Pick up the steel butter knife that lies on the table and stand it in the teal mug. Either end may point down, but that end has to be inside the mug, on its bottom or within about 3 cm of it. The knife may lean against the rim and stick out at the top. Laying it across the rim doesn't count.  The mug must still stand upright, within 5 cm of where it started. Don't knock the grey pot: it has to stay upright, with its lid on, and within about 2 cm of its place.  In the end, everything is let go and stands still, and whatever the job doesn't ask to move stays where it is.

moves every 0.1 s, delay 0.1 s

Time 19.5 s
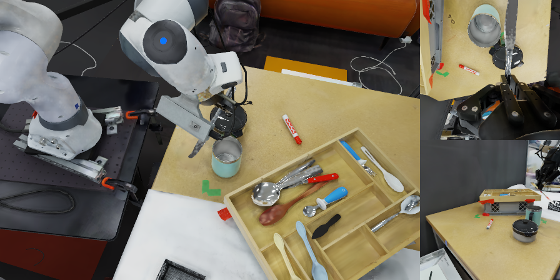C559 R509655367531588536423501564014e396532371

R533469499517515485490
R534472498515516484490
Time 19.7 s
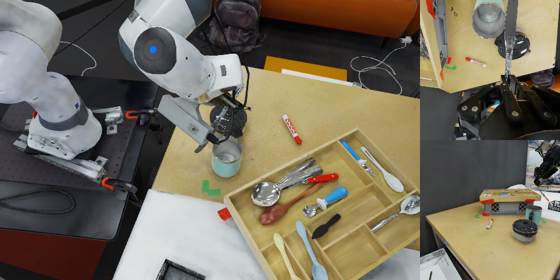C559 R514650366540582540429500570014e395532370

R534477496513515484490
R531482496510513486490
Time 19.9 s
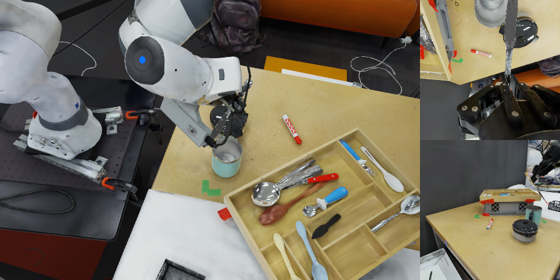C559 R519646366550576543436499577014e395532370

R528487495507510488490
R522493496504507491490
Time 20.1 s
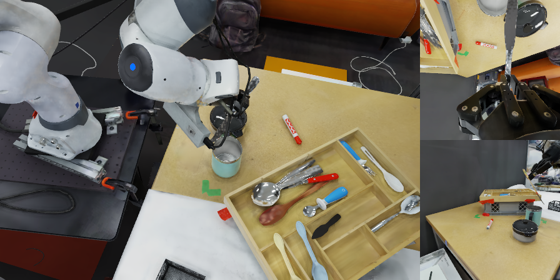C559 R522643365558570543441499581014e395532369

R521498496502505494490
R520501496501503495490
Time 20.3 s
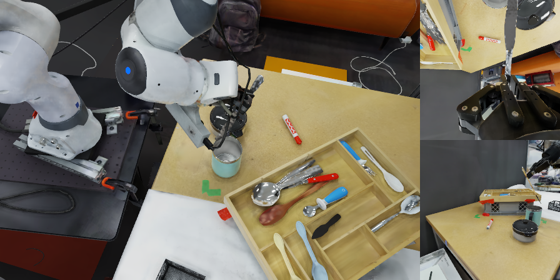C559 R524642364562566542445499583014e395532369

R520502497501502496490
R520502496501502496490
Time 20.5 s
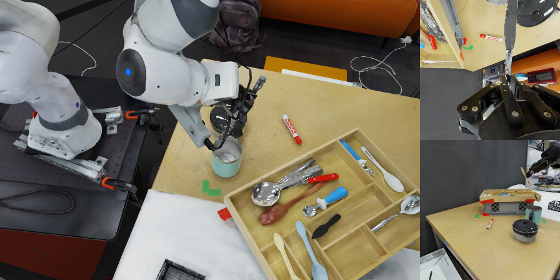C559 R526641364563565542446499584014e396532369

R519503496501502496490
R519502497500502496490
